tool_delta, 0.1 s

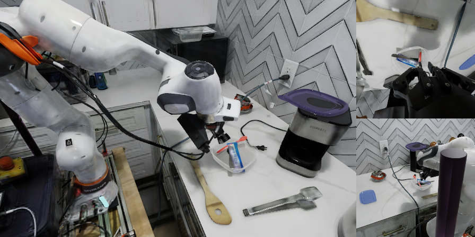R 144 465 512, 28 92 29, -44 -14 89, 27. Camera 578, -2 58 81, 100 3 0

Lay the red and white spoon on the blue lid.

R501495508503500503501
